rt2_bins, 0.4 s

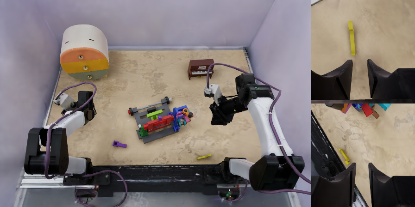R 196 -235 183, 13 58 -80, 86 -46 -20, 22. L 276 395 51, 36 68 -63, 89 -45 3, 27. Camera -162 13 966, 49 -1 -87, -1 -100 0

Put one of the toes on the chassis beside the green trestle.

0 128 128 127 128 129 128 195 128 128 128 127 128 127 177
